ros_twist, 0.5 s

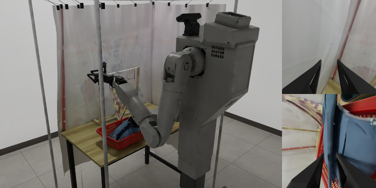R 528 135 136, 84 3 -54, -51 -28 -81, 35. L 582 415 569, 83 52 20, 49 -85 17, 44. Base. Camera -845 1182 1005, 72 -61 -34, -64 -76 0

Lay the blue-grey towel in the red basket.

right_twist: {linear: {x: -0.035, y: 0.005, z: 0.019}, angular: {x: 0.02, y: 0.03, z: 0.05}}
right_gripper: {position: 0.036}
left_twist: {linear: {x: 0.000, y: 0.000, z: 0.000}, angular: {x: 0.00, y: 0.00, z: 0.00}}
left_gripper: {position: 0.045}
cmd_vel: {linear: {x: 0.000, y: 0.000}, angular: {z: 0.000}}
